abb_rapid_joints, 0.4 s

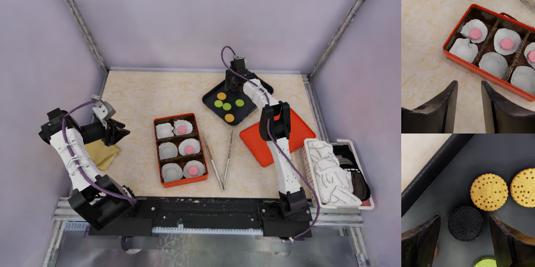R joints 18 153 137 -32 14 15, 626 -136 36, 69 -2 -73, -5 -100 -1, 61. L joints 39 68 65 -81 68 84, 236 313 253, 62 -69 -39, -75 -67 -1, 29. Camera -149 42 932, 48 0 -88, 2 -100 1
T_ROB_R: MoveAbsJ [18.4,152.7,137.5,-31.7,14.3,14.6], vmax, fine, tool0;
T_ROB_R: g_MoveTo 61.4;
T_ROB_L: MoveAbsJ [39.4,67.7,65.4,-81.0,67.7,84.1], vmax, fine, tool0;
T_ROB_L: g_MoveTo 29.2;

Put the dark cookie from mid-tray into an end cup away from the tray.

T_ROB_R: MoveAbsJ [18.5,152.5,135.3,-31.4,14.4,14.7], vmax, fine, tool0;
T_ROB_R: g_MoveTo 62.5;
T_ROB_L: g_MoveTo 30.3;
